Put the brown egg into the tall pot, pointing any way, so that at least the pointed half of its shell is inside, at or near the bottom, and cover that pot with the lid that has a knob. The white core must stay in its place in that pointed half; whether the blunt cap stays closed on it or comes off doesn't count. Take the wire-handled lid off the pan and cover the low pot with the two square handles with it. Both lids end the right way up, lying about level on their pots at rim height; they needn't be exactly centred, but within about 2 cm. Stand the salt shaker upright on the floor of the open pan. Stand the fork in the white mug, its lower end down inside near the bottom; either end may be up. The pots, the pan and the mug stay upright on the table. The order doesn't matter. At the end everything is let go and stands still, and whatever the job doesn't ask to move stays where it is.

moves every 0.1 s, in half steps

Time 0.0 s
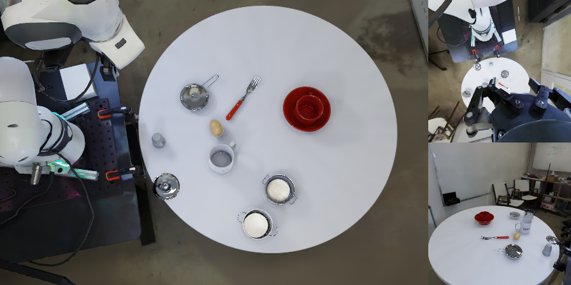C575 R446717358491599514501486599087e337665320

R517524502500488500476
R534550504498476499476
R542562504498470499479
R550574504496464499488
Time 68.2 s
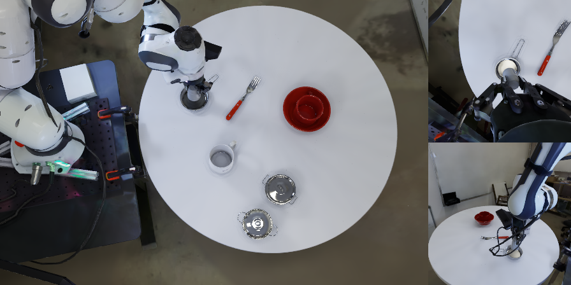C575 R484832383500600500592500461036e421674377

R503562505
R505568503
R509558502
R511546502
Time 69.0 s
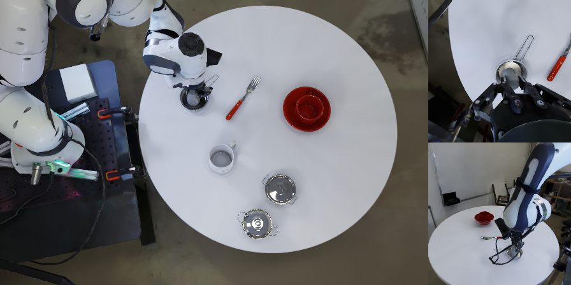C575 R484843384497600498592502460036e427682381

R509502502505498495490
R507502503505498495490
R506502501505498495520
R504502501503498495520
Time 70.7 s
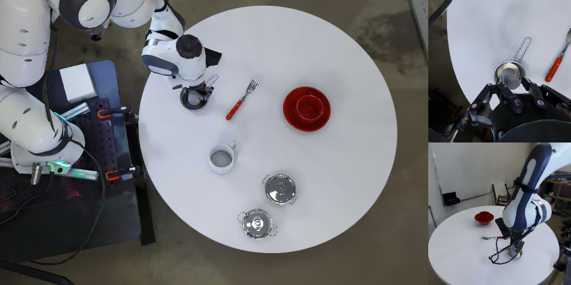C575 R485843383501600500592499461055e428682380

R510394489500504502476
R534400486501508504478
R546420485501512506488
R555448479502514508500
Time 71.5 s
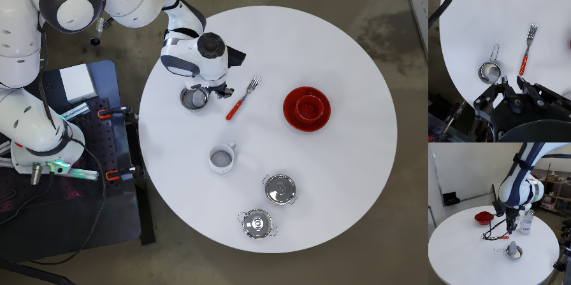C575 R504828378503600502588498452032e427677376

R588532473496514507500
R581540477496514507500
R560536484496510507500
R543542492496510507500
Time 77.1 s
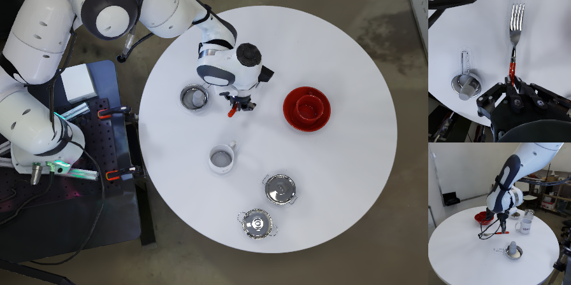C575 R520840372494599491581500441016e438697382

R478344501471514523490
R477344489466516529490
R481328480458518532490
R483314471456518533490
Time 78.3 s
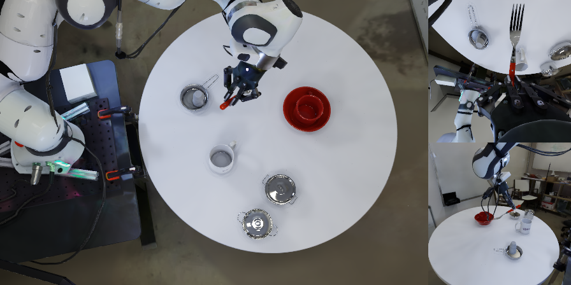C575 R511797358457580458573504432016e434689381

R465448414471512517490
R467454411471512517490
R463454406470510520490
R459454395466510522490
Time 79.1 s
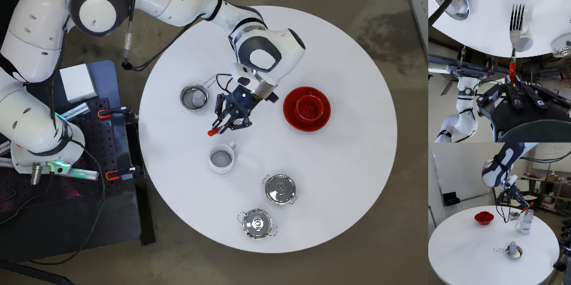C575 R502796336441562449567503426016e439695380

R467450411472506521490
R470450419476506518490
R473450430477504518490
R475446438477504516490
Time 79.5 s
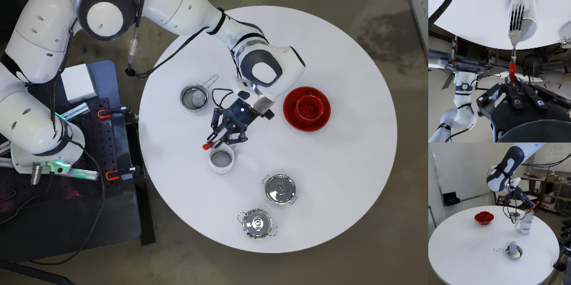C575 R498797326435554447565503424016e442699379

R478446443479504515490
R480446451480504513490
R484446457482504510490
R487446462482502510490
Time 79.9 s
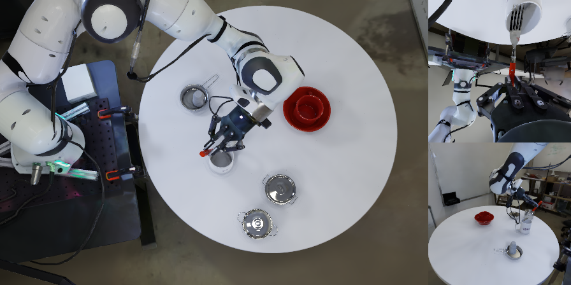C575 R496797321432549445564503423016e444701379

R487446464482502510490
R487446464484502510490
R488446466483502508490e503492493
R491444469483504508490
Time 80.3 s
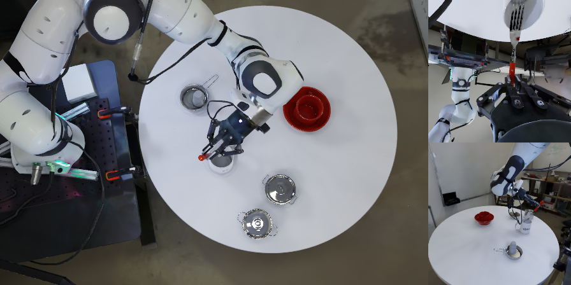C575 R495797318431546444564503423016e445702378

R492444475485504506490
R493446481487502505490
R495448487487502505490
R495448489489502505490
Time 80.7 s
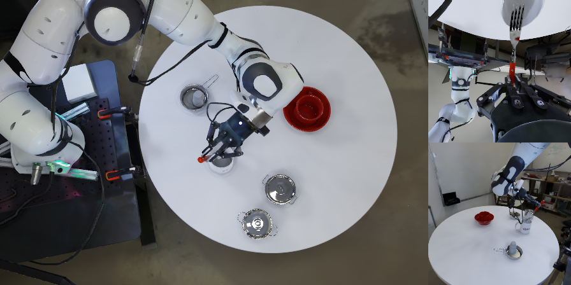C575 R495796317430545444563503423016e445702378

R495448489489502505490
R495450489489502505490
R498456492490502502490
R499468496494502499490
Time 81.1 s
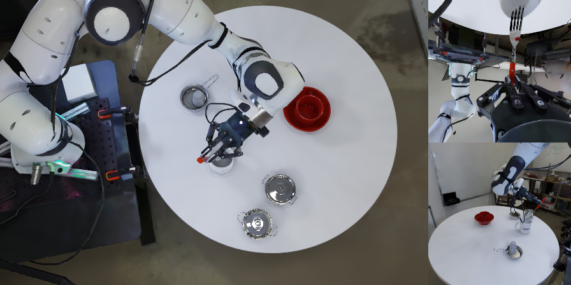C575 R494792315429540442564502423016e445702378

R498478500
R497490503
R497496503
R496502501
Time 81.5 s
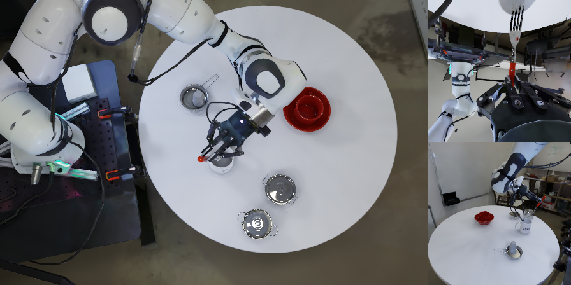C575 R495789315429541443563501422016e445701377

R496504501
R494504499
R494504499
R496504501
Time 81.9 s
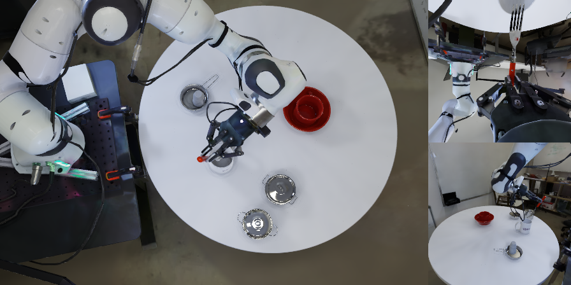C575 R494789315429540443563500422016e445700377

R496504501
R499504502
hold
hold
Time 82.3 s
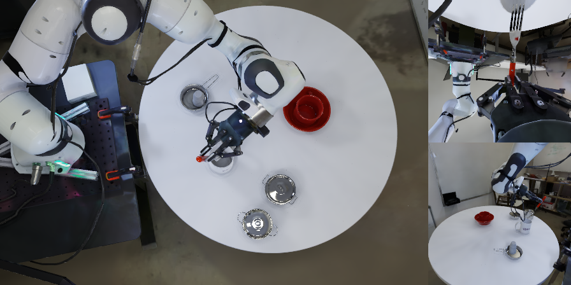C575 R494790315428540443563500422016e444700378

hold
R504502499
R503502497
R503502497
R509530502
R514558505
R516584508
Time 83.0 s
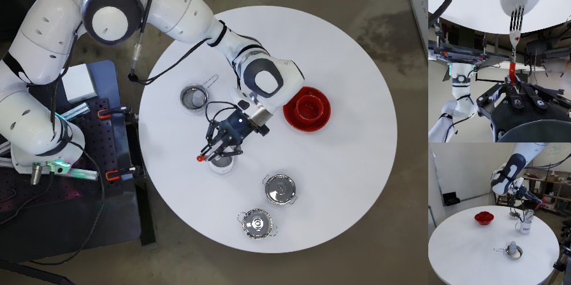C575 R494792316429541442564500423016e445701378

R521602509
R522596507
R526594506
R526594504
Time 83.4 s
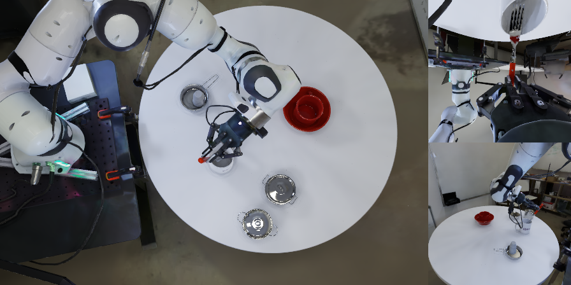C575 R495802317430540441564500423016e447707378

R524588505
R519582502
R517568502
R515556501
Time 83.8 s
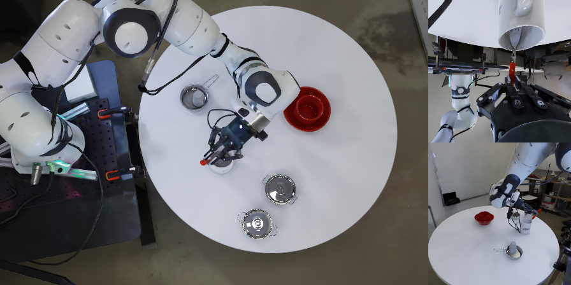C575 R496812317430540441564500423016e450714377

R513544503
R513536503
R511530504
R511526504
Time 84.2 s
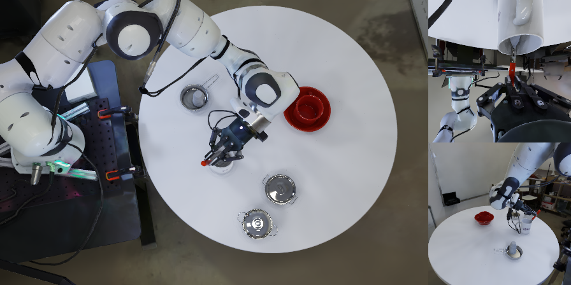C575 R496814317430540441564500423016e451717377

R509524502
R509524502
R507524503502504500514
R506520501502504500512
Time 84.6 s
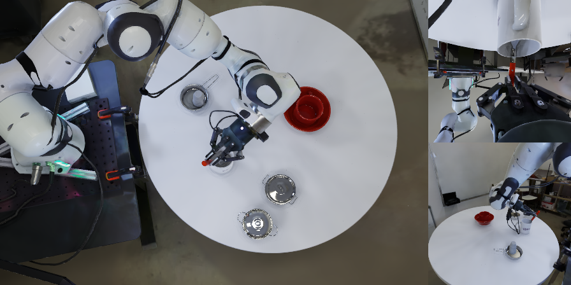C575 R497816318430541442564500423019e451718376

R504514499500502502512
R502506500500502502505
hold
R497494505
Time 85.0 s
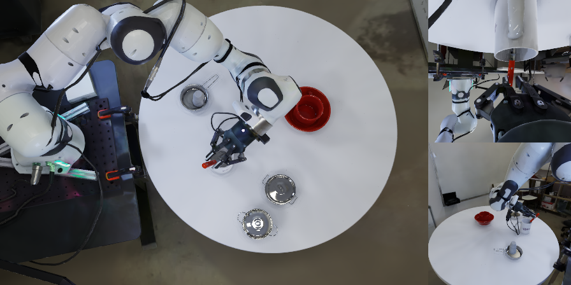C575 R498819317429541442563500422028e452720375

R495492505
R495492503
R496494501
R496496501
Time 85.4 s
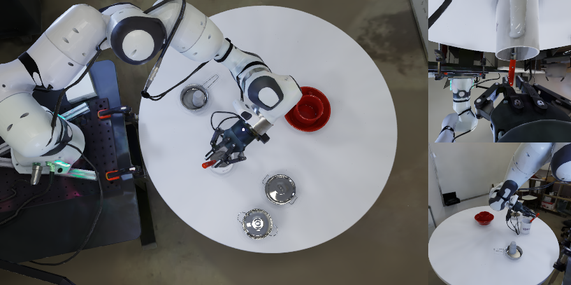C575 R498818318429540443563500422028e452720375

R498496500
R511484510
R524472521
R551446541
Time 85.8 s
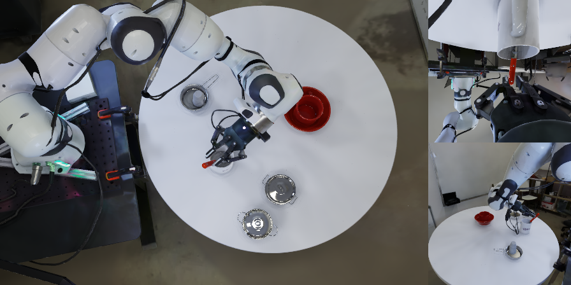C575 R499816320428540443562500422028e453720375

R575426554
R593412562500498498540
R602406564500498498540
R579436539498496499540
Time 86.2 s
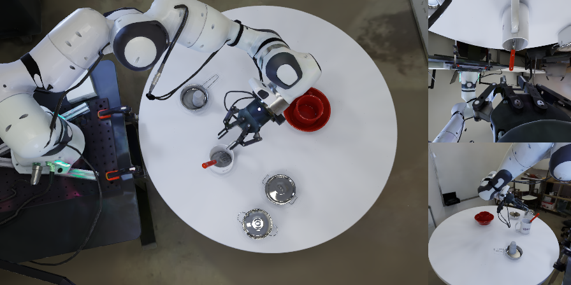C575 R509803331428542445561502421043e455721371

R553470514496496501540
R528500495494494501540
R514514489495494503531
R510514489495494503523
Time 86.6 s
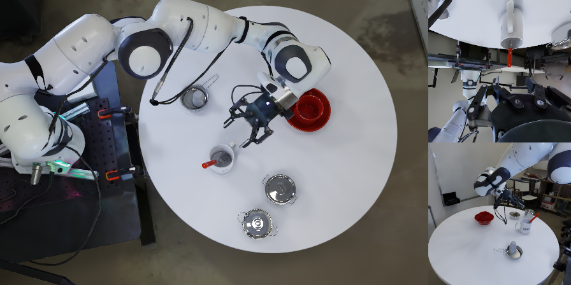C575 R513800332428542445561501421077e457724368

R508508492495494503514
R509502494496496501505
R508498492
R506494492
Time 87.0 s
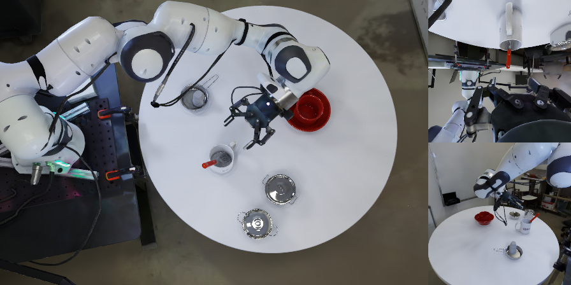C575 R514802332429541443562500422087e458727367

R503492493
R499494496
R498496499
hold
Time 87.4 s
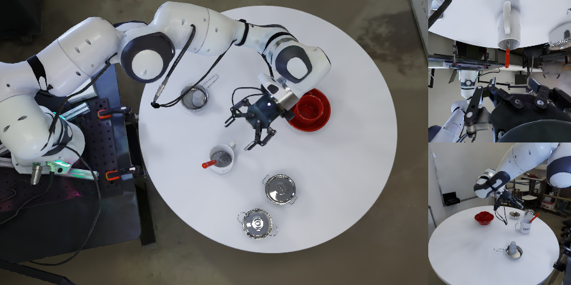C575 R515801331429541443563500422087e458727367

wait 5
R497498503
R497498503
R497498503
R497498503
R497500503
hold
hold
hold
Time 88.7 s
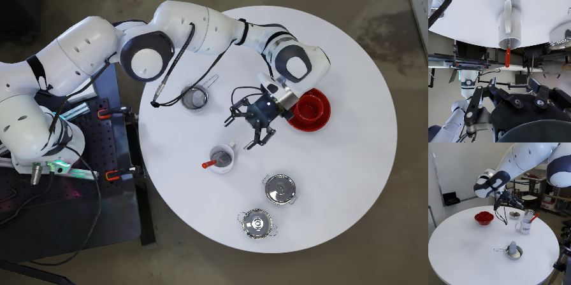C575 R514801332429540443563500422087e458726367

hold
hold
hold
hold
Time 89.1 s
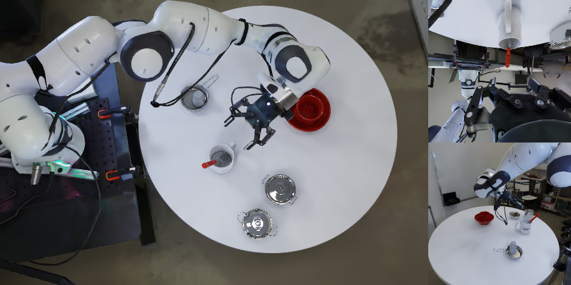C575 R514801332429540443563500422087e458726368

hold
hold
hold
hold
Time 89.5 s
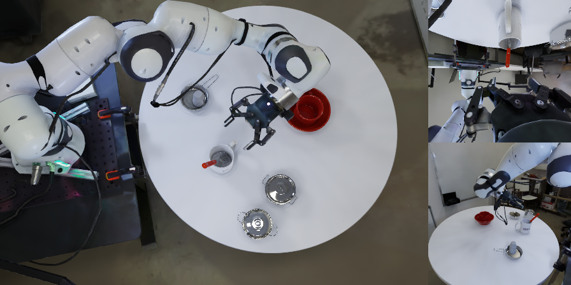C575 R514801332429540443563500422087e458726368

done
